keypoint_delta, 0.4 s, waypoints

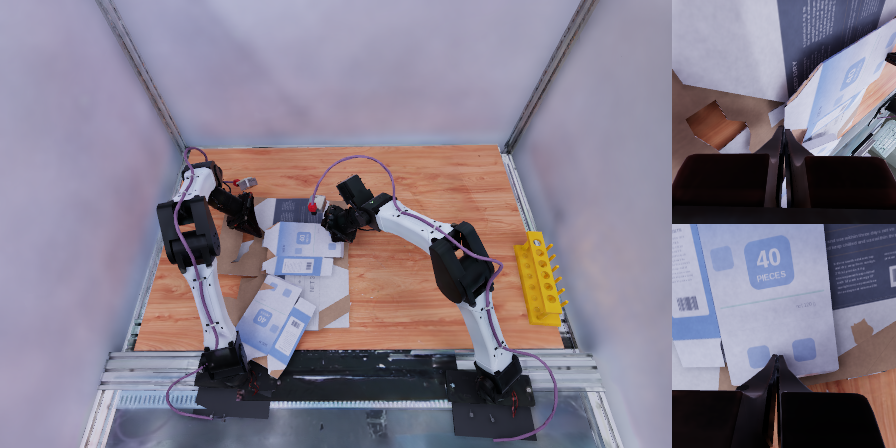R -25 911 524, -64 75 13, 22 2 98, 0. L -248 909 546, 63 78 -1, 78 -63 -9, 0. Camera 953, -2 85 53, 100 2 0

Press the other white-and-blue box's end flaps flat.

R499502501499498504499498504 L519512489517480499520484495
